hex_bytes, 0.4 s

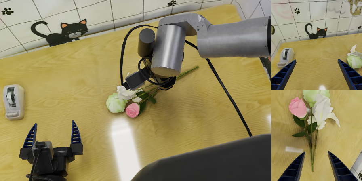R 65 820 341, -6 99 12, -49 -14 86, 56. L -233 779 171, -8 25 96, 100 0 9, 102. Camera 928, 0 94 34, 100 0 0

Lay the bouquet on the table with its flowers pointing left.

7807A39258197F2870762800800800800800800000
